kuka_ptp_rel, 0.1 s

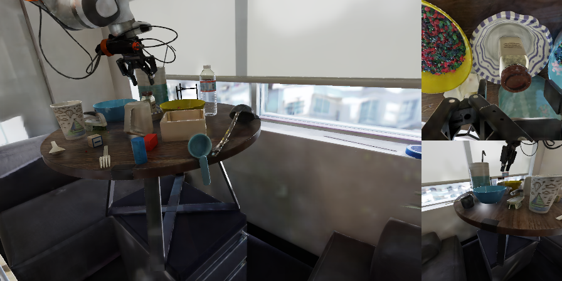R joints 4 -1 4 -114 3 132 -13, 627 103 145, 31 9 -94, -35 94 -3, 70. Camera 70 -610 241, 75 55 -37, 58 -81 -5

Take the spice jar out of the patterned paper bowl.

PTP_REL {A1 0.01, A2 0.11, A3 0.01, A4 -0.04, A5 -0.02, A6 0.18, A7 0.03}
GRIP(70.5)
